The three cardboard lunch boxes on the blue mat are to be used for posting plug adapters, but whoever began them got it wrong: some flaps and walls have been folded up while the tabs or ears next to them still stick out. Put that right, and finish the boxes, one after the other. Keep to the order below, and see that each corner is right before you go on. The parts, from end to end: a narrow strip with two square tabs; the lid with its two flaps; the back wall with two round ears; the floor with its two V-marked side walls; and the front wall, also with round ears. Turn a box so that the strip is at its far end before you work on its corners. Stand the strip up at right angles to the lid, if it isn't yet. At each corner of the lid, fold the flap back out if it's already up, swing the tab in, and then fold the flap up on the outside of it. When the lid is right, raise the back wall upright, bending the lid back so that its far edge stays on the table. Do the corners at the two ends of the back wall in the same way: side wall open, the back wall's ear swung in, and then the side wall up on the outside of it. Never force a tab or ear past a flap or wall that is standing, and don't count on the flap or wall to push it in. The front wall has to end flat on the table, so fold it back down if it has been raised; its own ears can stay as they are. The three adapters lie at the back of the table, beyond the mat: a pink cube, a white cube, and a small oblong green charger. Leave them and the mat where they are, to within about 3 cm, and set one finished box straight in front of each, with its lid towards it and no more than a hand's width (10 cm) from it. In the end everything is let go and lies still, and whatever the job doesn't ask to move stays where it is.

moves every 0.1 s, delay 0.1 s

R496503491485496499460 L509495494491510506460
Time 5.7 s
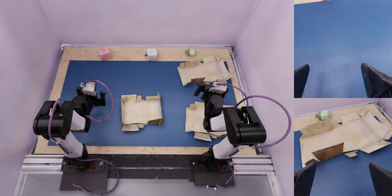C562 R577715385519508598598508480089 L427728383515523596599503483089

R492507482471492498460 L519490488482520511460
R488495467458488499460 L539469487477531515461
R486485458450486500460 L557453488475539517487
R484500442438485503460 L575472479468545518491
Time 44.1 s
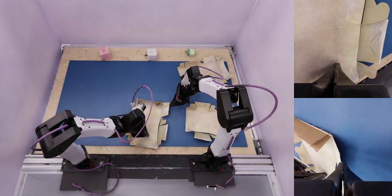C562 R530734365444582510581557485000 L497739325552580529585449487000

R498495487496494504500 L493505500500499504500
R495495490497495504500 L493505500500499504500
R496495493498497504500 L493505500500499504500
R496495494498497503500 L493505500500499504500
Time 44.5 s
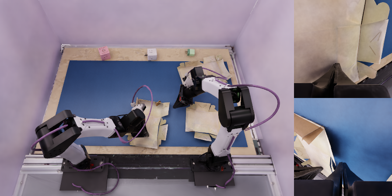C562 R532734362443582506581557487000 L497739325552580529585449487000

R496496496498498503500 L493505500500499504500
R497497498 L493505500500499504500
R498498500 L493505500500499504500
R499498502 L493505500500499504500
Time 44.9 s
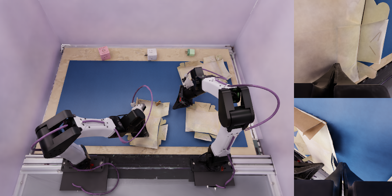C562 R531733361441581503580559487000 L497739325552580529585449487000

R499499503 L493505500500499504500
R499499503 L493505500500499504500
R500499504 L493506500500499504500
R500500503 L493505500500499504500
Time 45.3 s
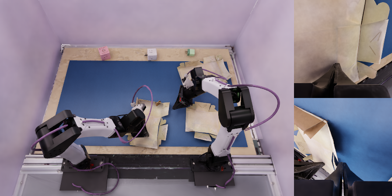C562 R531733360440580503579559487000 L497739325552580529585449487000

R500500502 L493505500500499504500
L493505500500499504500
L493505500500499504500
R506511501499503489500 L493505500500499504500
R513521501499506478500 L493505500500499504500
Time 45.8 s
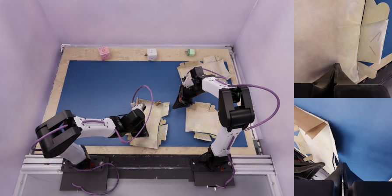C562 R531733361441580504579559488000 L497739325552580529585449487000

R506523502501507473500 L493505500500499504500
R498522504504506473500 L493505500500499504500
R488515505505505481500 L493505500500499504500
R484510509507505488500 L493505500500499504500
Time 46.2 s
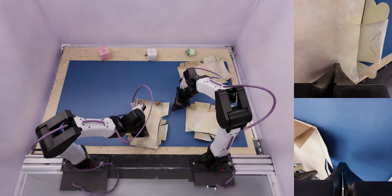C562 R529737359457590504589543488000 L497739325552580529585449487000

R482501511505505500500 L493505500500499504500
R480494512503504508500 L493505500500499504500
R480490512502503513500 L493505500500499504500
R479487510502503515500 L493506500500499504500
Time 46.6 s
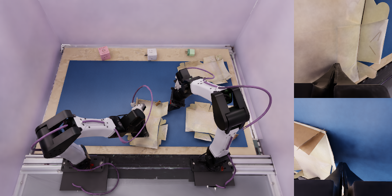C562 R524737360458591507590542488000 L497739325552580529585449487000

R482490509502502512500 L493505500500499504500
R485492507501502509500 L493505500499499504500
R490496505501502506500 L493505500500499504500
R493498504501502504500 L493505500500499504500
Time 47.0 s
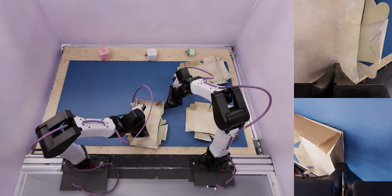C562 R519735362449586508585551488000 L497739325552580529585449487000

R495499504 L493505500500499504500
R497500503 L493505500500499504500
R498501502 L493505500499499504500
R498501502 L493506500499499504500
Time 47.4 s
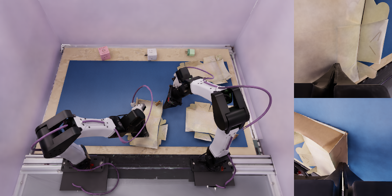C562 R518734362447584509583554487000 L497739325552580529585449487000

R498501501 L493505500500499504500
L493505500500499504500
R500502499 L493505500500499504500
R501502498 L493505500500499504500
